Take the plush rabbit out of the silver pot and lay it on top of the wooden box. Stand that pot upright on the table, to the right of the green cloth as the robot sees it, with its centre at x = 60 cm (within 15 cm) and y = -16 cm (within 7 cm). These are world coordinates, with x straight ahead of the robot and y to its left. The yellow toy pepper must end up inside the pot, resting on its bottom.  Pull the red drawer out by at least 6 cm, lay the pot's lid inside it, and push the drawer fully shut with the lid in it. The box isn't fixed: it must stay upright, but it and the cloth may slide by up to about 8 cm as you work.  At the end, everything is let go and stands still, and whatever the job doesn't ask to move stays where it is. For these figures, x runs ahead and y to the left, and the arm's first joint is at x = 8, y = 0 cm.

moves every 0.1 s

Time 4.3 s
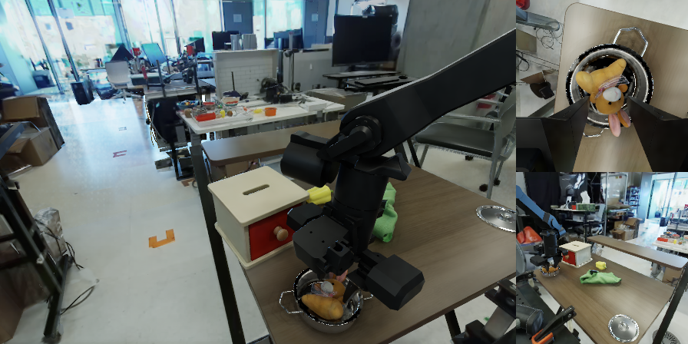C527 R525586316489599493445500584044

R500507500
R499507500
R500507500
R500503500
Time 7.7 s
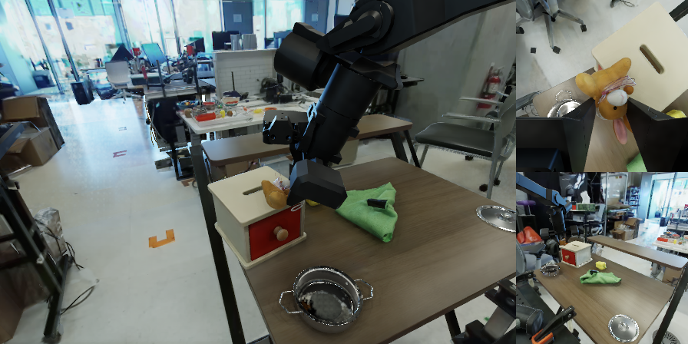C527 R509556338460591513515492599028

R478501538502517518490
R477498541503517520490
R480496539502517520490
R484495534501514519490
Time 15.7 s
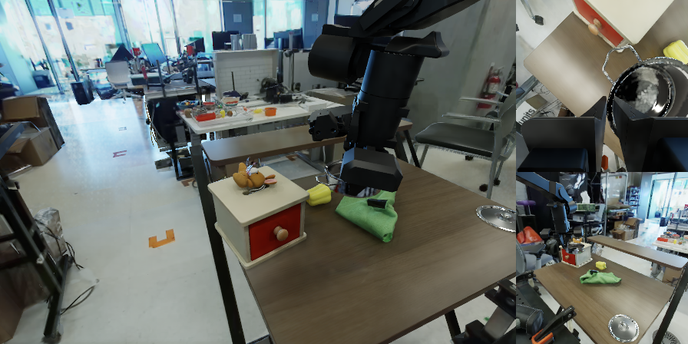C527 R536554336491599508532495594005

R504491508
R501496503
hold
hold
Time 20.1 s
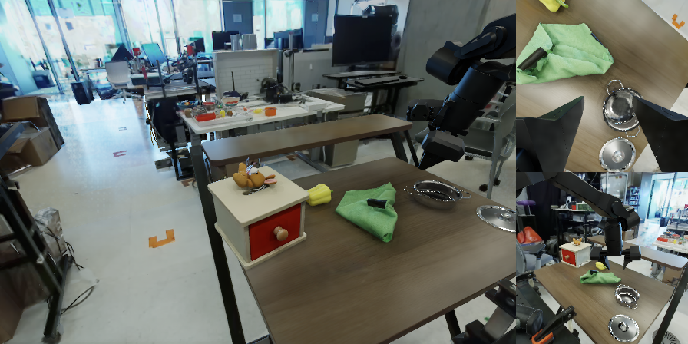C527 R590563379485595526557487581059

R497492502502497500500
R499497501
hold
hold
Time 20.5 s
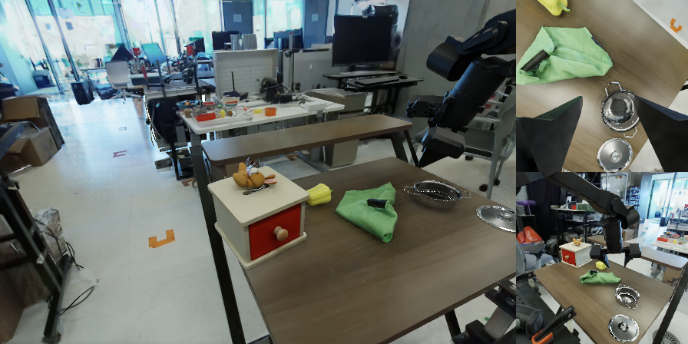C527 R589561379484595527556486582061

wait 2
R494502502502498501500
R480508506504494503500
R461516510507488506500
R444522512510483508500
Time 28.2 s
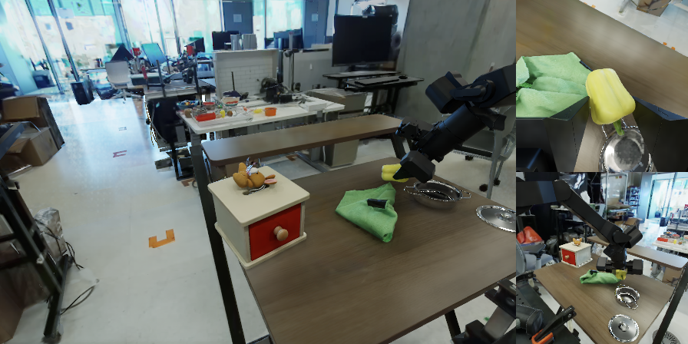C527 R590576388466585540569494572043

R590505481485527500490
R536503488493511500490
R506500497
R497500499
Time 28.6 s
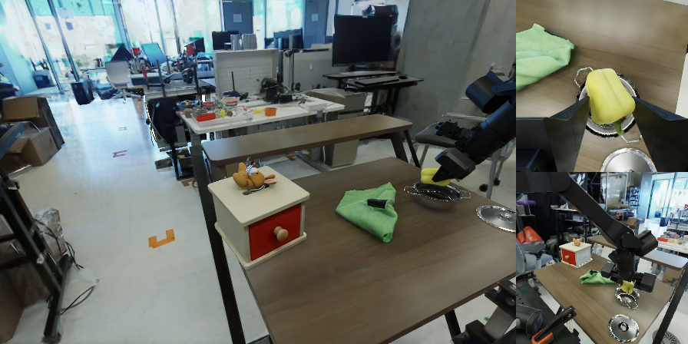C527 R606576384473589537580500560043

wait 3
R502506498499500499490
R504512497497501498490
R503513497497500498490
R502513498
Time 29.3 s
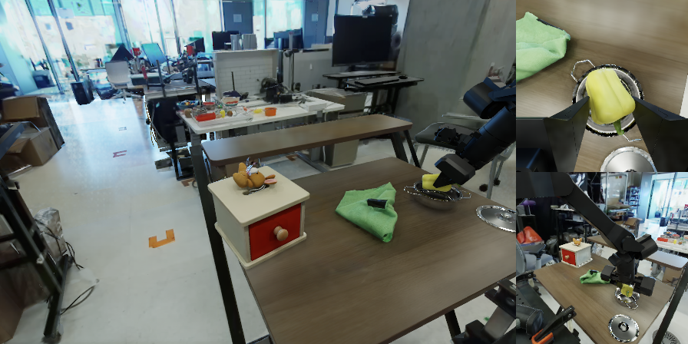C527 R607580383475590534581500559042

R501513500
R500515500
R500511500
R500508500
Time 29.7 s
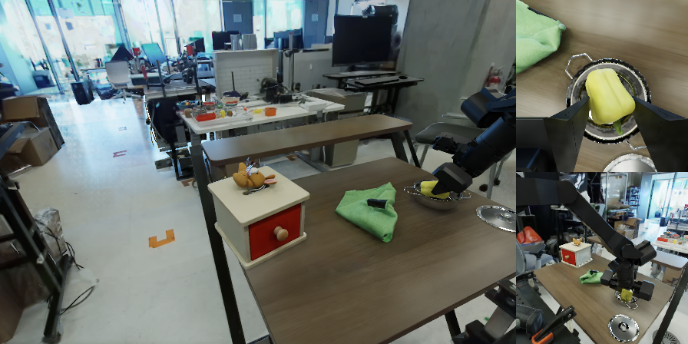C527 R607585383475590534580500560042

R500508500
R500506500
R500503500
R500501499499500499514
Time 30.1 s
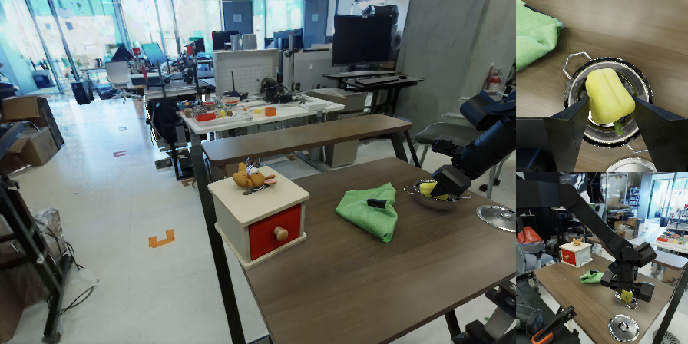C527 R607586383475590535580500560042

R500501499499500499509
R500501499500500500506
R499501500500500500495
hold
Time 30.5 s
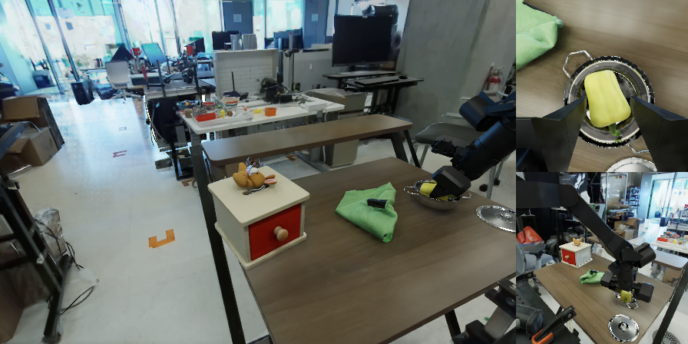C527 R607587383475591534580500560052

hold
R500500500
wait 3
R503493498
R504488495
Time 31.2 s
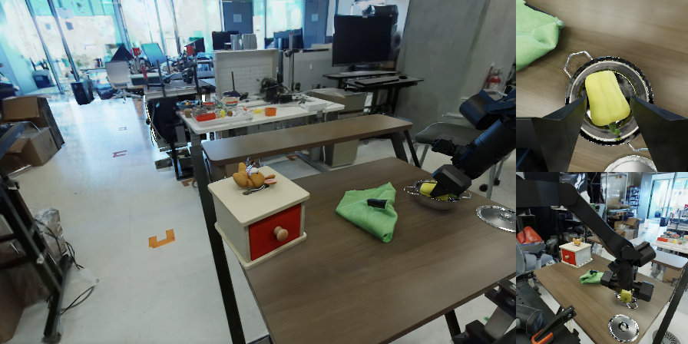C527 R607585382475591534580499560051

R505481493
R505476492500501501500
R503479494499502501490
R501484497499503501490
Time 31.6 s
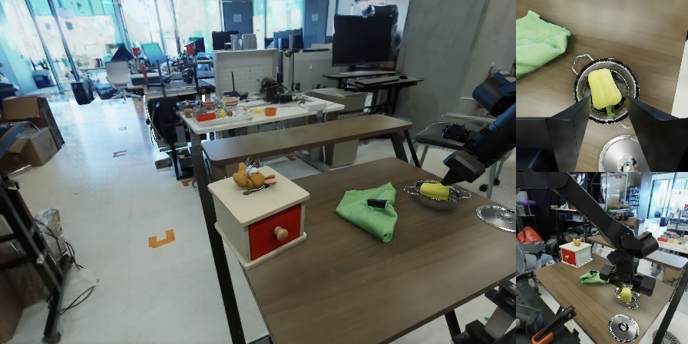C527 R609577380475591534581500558041

R500492499
R499498500
hold
hold
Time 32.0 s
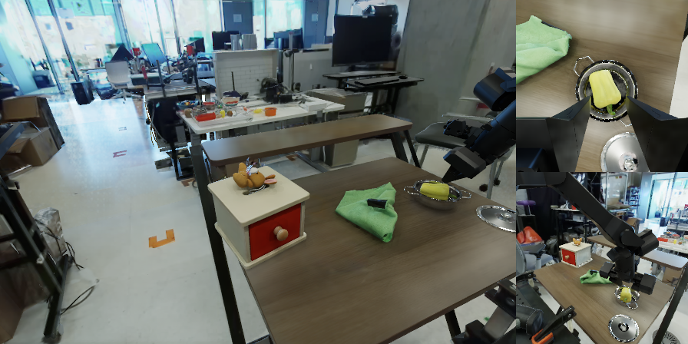C527 R609575380475591534582501557041

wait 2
R495499499
R479499498
R457499494498500499500
R436497489
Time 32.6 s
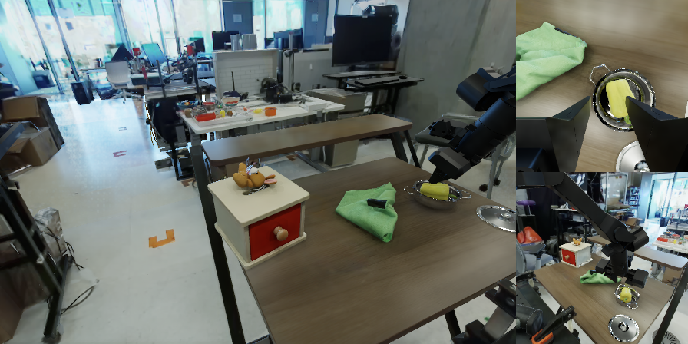C527 R601575380476591533582501557041

R421495483498501499500
R410495475499501499500
R404493466500502499500
R402492456
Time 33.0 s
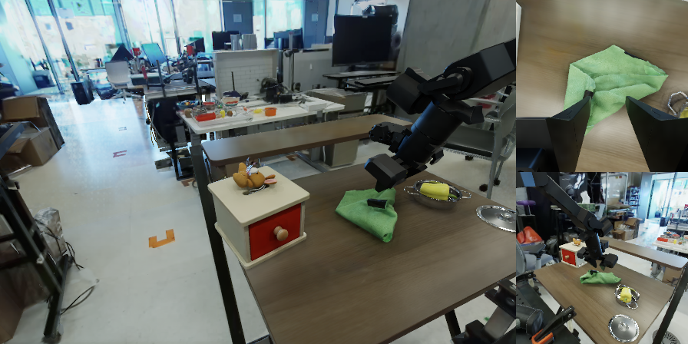C527 R566574370479592532583500556041

R405490449502502500500
R411490442503502501500
R421491440503501502500
R434491442503501503500
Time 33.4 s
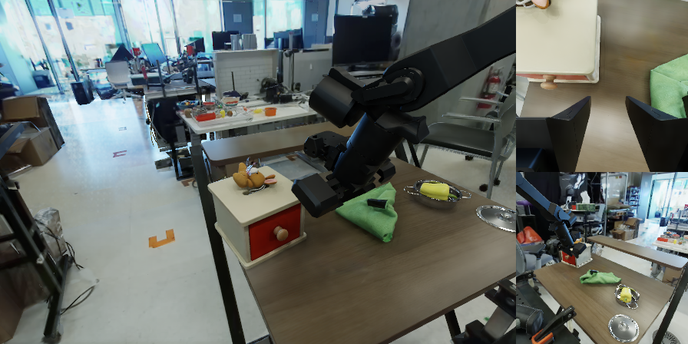C527 R527570345479591536584498555041

R448492449502501503500
R462493459502501502500
R479496475
R492499490
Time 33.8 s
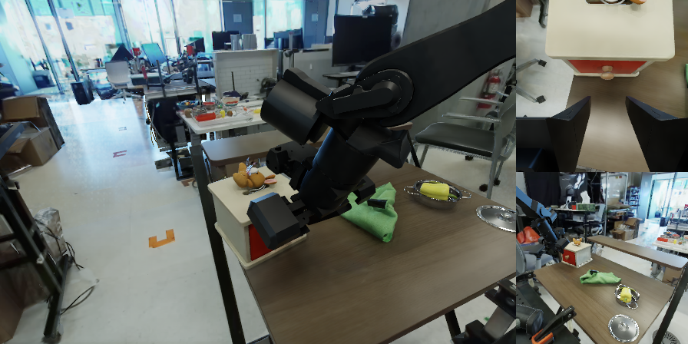C527 R513567331478590539584498554041

hold
hold
hold
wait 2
R499505503501500501500
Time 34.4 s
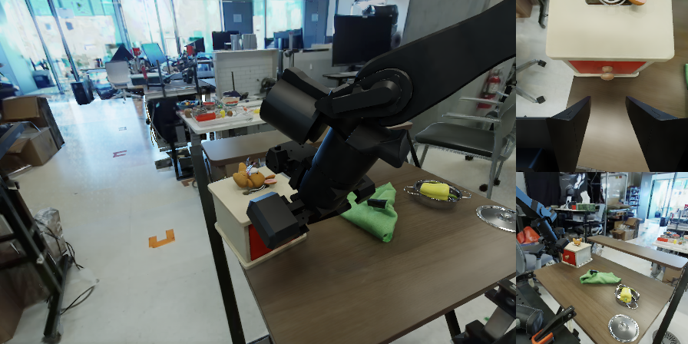C527 R513567331477589539584498554041

R496509506502500502500
R496511508
R496511507501501501500
R495510508502501502500
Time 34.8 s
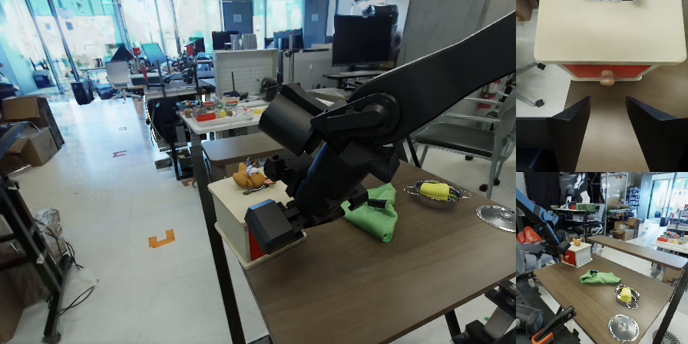C527 R512572334476588541585498553041

R494511509
R495512508501500501500
R496509507
R495509507
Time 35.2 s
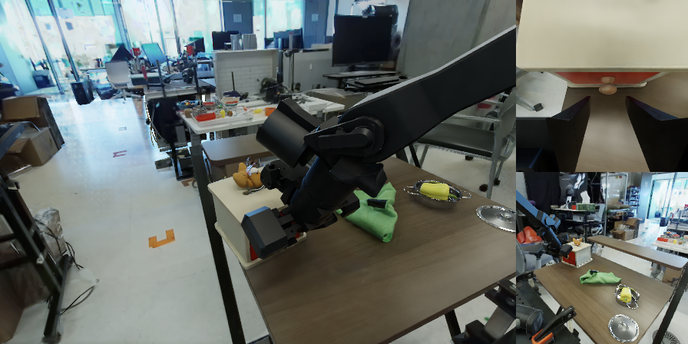C527 R510576337475587542585499553041

R494508509
R494509509501500501500
R496509507
R496508506
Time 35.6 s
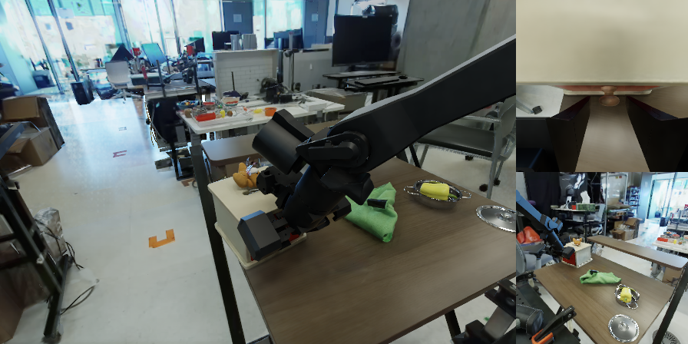C527 R508580340475587543585499553041

R497503504
hold
R500500500500500500469
R500500500500500500469
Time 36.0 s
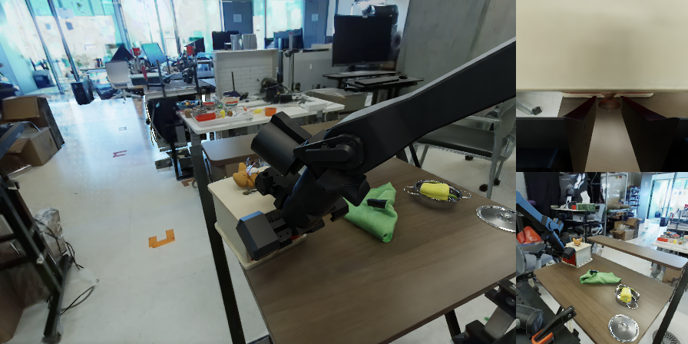C527 R508581341474587543585499553023

R500500500500500500483
R500500500500500500492
R500500500500500500492
R500500500500500500492
R503500495
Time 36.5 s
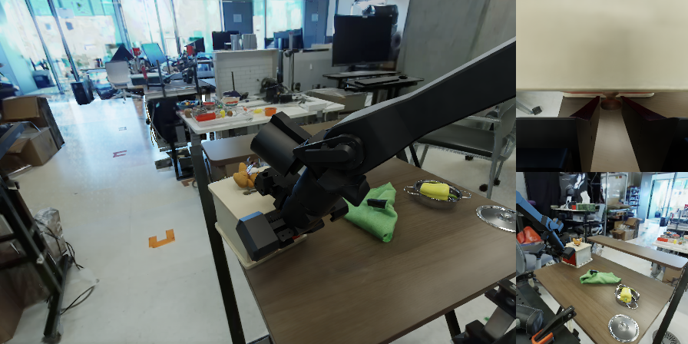C527 R508581341474587543585499553019

R506500490
R508501488
R506500492
R506500491
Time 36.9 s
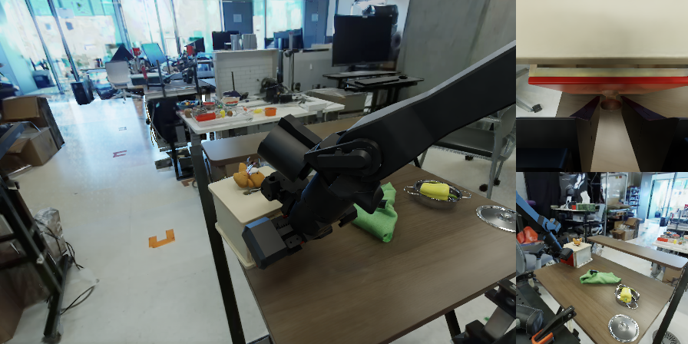C527 R510581337474587543585499553019

R507501489
R508501488
R508501488
R506501491
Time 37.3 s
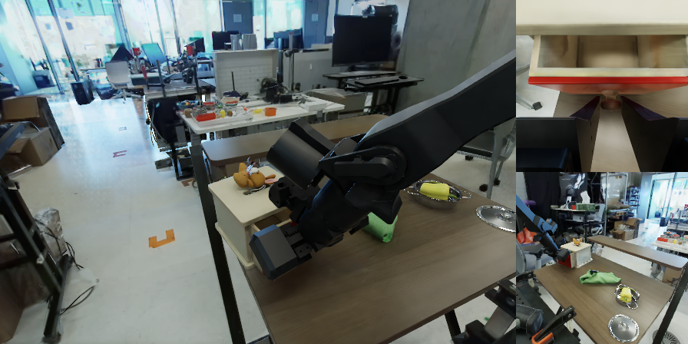C527 R513581332474587543585499553019

R506501491
R507501489
R508501487
R509501488
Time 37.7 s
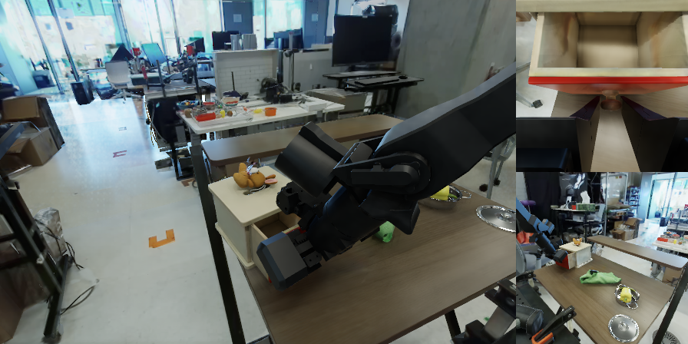C527 R516581328474587543585499553019

R506501491
R506501492
R507501489
R508501487
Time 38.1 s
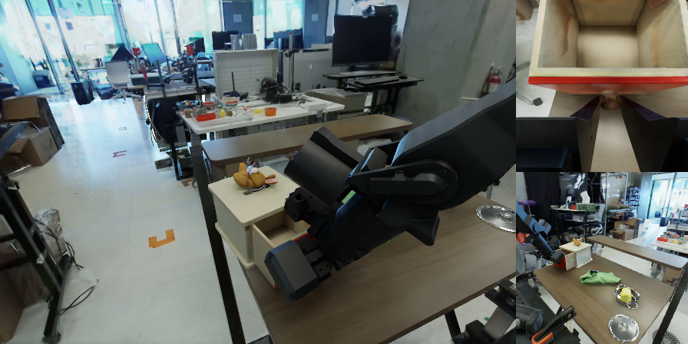C527 R518581324474587543585499553019

R508501487
R506501492
R506501492
R508502489
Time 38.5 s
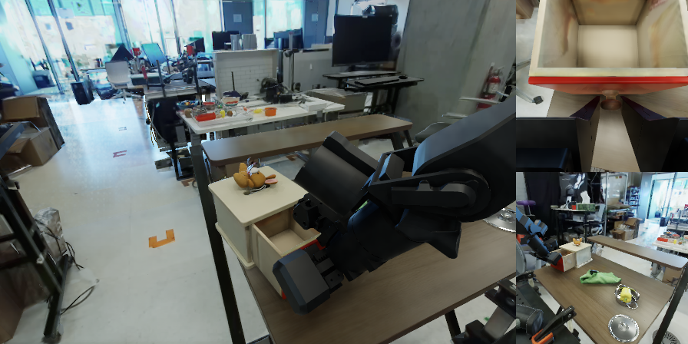C527 R520581321474586543585499553019

R507501489
R504501494
R502501498
R501500499499500499514
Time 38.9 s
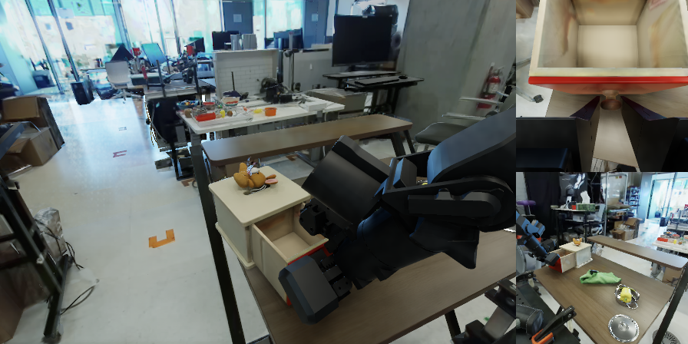C527 R522581318474586543585499553021

R501500500499500499514
R500500500500500500510
hold
hold
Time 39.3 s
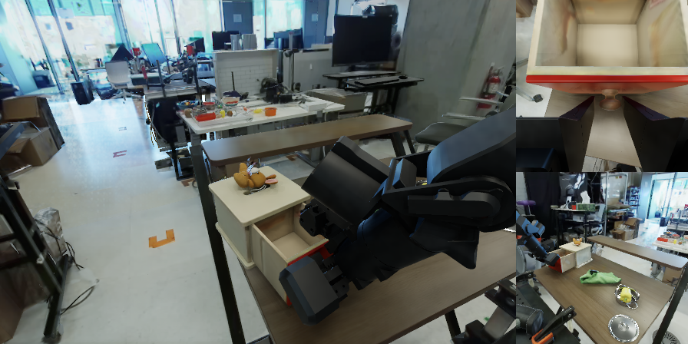C527 R522581318475587543585499553031

hold
hold
R504492494
R508484487
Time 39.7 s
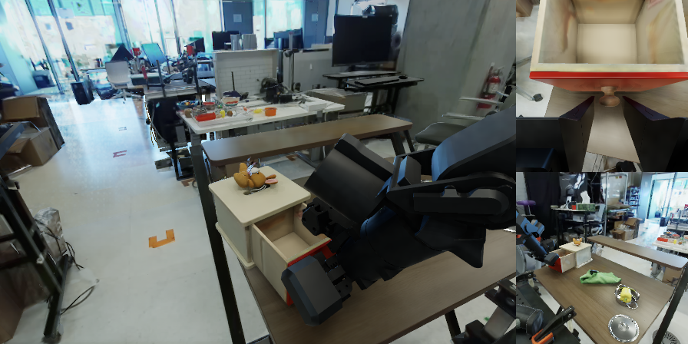C527 R523579317475587543585499553031

R517471497501497498500
R524462511502493496500
R528458523504491495500
R528459525504490495500
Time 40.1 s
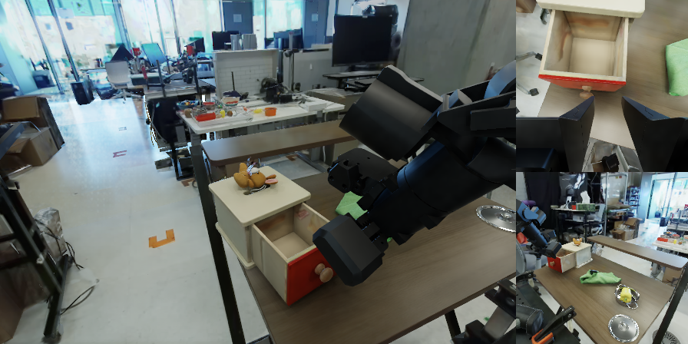C527 R531566320475587543581494559031

R527459526504490495500
R527458527504490495500
R526459526504491495500
R525460525504491496500
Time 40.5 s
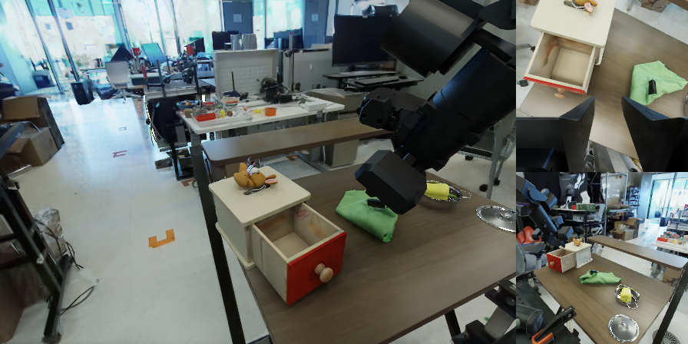C527 R542548332475586544570485570031

R519470519503493497500
R514479514502495497500
R506490506500497499500
R501496501
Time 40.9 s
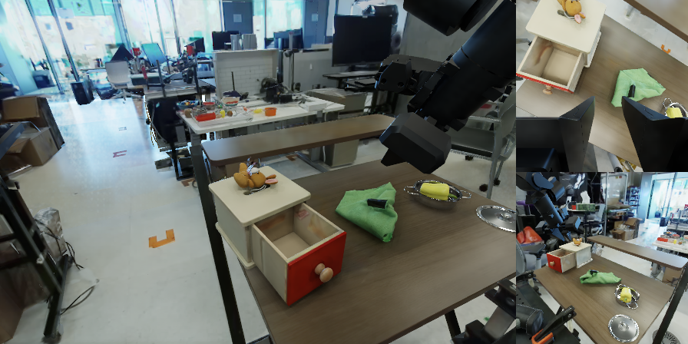C527 R547540337474586544565482574031

hold
hold
hold
hold
R503502503500501500500
